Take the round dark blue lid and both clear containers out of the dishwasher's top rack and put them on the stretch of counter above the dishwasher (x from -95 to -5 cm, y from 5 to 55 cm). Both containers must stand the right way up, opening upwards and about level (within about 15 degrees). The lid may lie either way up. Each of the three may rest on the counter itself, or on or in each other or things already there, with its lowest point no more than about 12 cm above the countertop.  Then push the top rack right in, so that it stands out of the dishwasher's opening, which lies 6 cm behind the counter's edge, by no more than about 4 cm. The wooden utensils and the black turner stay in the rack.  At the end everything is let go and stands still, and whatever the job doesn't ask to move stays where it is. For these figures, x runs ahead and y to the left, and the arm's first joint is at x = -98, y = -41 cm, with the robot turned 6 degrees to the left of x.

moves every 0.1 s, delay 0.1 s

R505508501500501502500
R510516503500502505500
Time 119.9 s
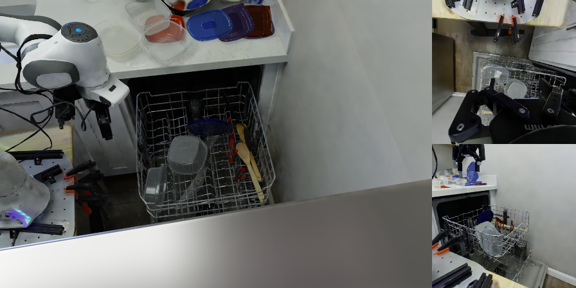C556 R417704401490599501469496595088e319597359

R523537506501505511493
R536554510501507516493
R548570512502510521490
R556581514501510524495
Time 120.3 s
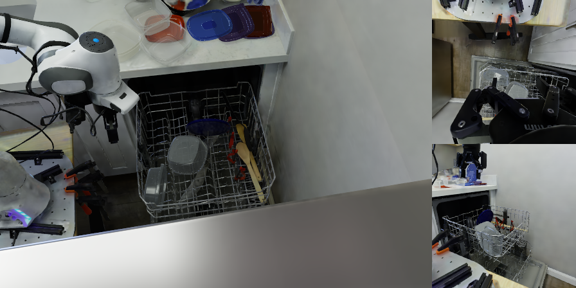C556 R421712402482598501473494596080e332594364

R561588515501510526491
R563591515502510526494
R563591516502510526491
R561589515502509527495
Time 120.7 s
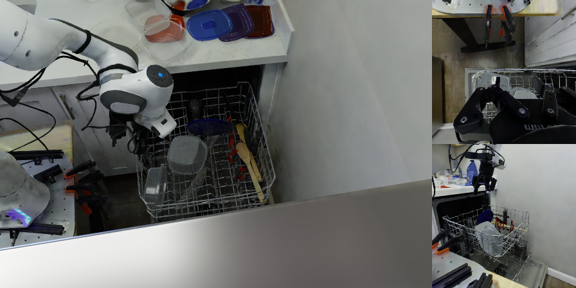C556 R434735406461592505486489598069e370598376

R559586515503509527491
R560584516503509527494
R556578515504509525492
R551572515503508523500
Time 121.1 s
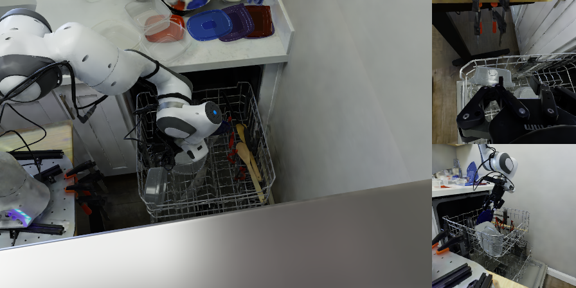C556 R449759409441580511499486599058e403621384

R540555513502507517500
R531539512501506513500
R521520511501504509500
R514506509501503506500
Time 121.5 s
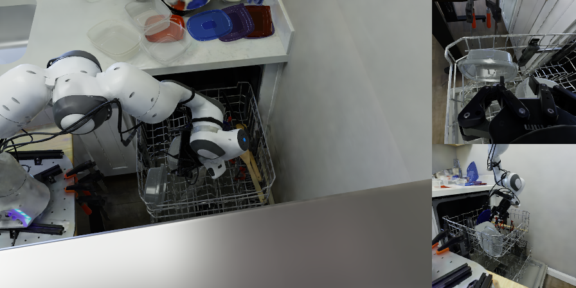C556 R459776411430570515506485599054e419646384

R509498507500503504500
R505495505500503503500
R502495504500503503500
R499496503500503503500
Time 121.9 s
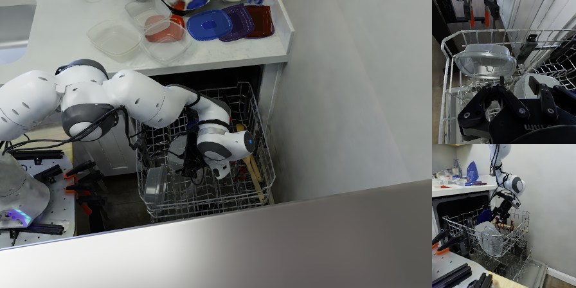C556 R462777412429568516507485599054e421652384

R499499502500502502500
hold
hold
hold
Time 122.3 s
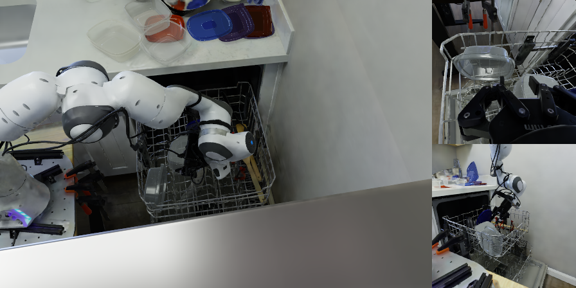C556 R462777413428567517509485598054e422653384

hold
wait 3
R496503501
R492507502
R483518505498499500500
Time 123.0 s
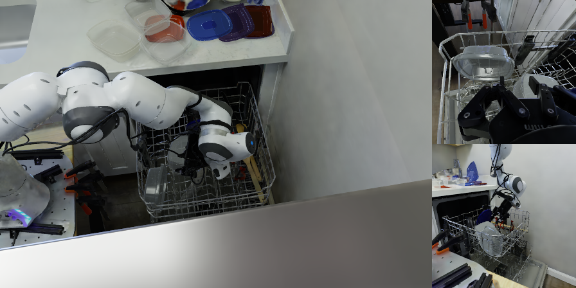C556 R462777413428567517509485598054e422654384

R475528508496499500500
R469536509496499499500
R466540509495498498500
R465539508496498497500
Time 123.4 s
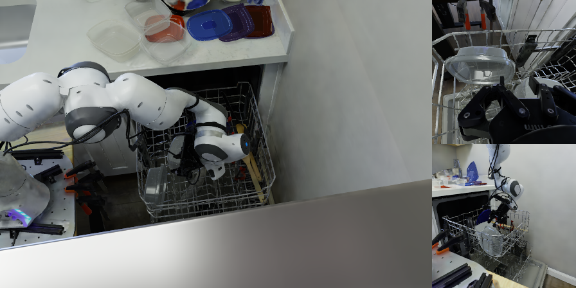C556 R456783415426565516509486599054e422655385

R465536506497499497500
R470530504498499497500
R474525502499500497500
R481517500499500497500
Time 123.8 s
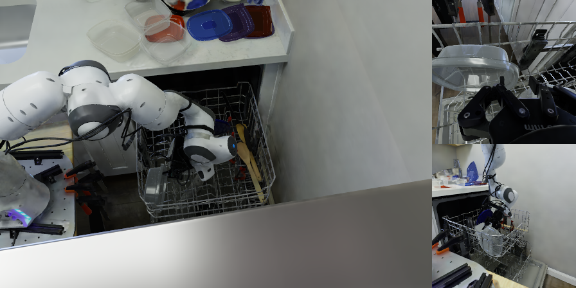C556 R446794418426566514508489599054e422657389

R487512499499500497500
R492507498499499497460
R495505498500499497460
R497504498500499497460
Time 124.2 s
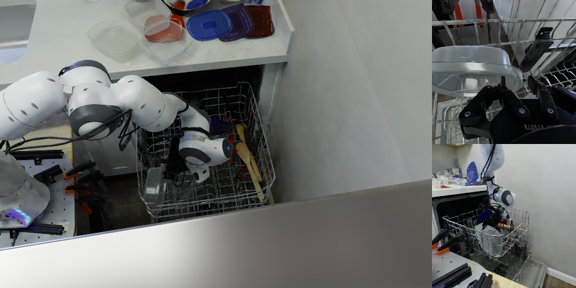C556 R443797418426565514509489599045e421657389

R497504498500499497460
R497504498500499497471
R497504498500499497481
R495502498500498498481
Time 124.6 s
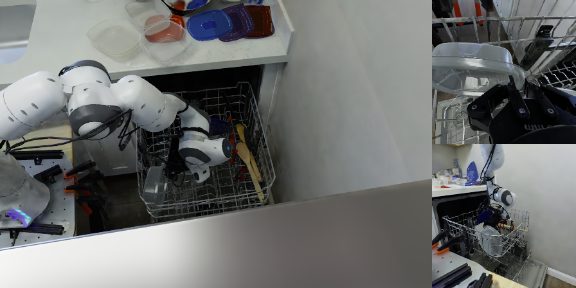C556 R443797419427567514509489599019e421657389

R494500498500498499482
R494500497
R494500497
R495500497
